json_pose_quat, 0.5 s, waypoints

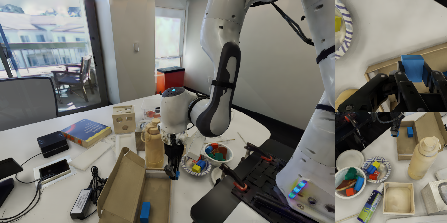R 342 212 121, -6 -3 -100, -46 89 0, 29. Camera 22 541 631, 67 -59 -46, -65 -76 2
{"arm": {"position": [0.342, 0.212, 0.121], "rotation": [0.033, 0.235, -0.971, 0.005], "gripper": 0.029}}

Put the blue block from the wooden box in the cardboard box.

{"arm": {"position": [0.315, 0.303, 0.109], "rotation": [0.031, 0.360, -0.932, 0.013], "gripper": 0.000}}
